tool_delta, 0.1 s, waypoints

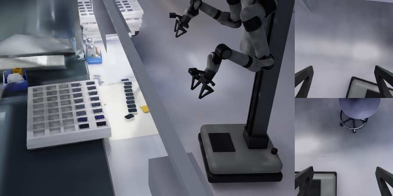R 191 934 2284, -50 86 0, -3 -2 100, 89. L 250 975 1601, -50 85 -18, -33 0 94, 89. Base. Camera 1079, 0 53 85, 100 0 0

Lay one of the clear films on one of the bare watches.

R500500500499501499500 L500500500 B510497496
